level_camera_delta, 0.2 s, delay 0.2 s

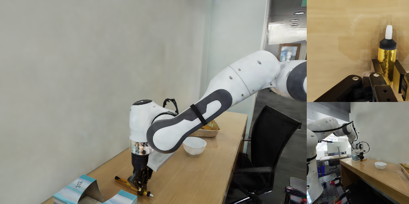R -39 484 592, 0 100 0, -56 0 -83, 19. Camera 499, 0 23 97, 100 -1 0

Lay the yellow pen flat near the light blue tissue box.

R502499500500501500486
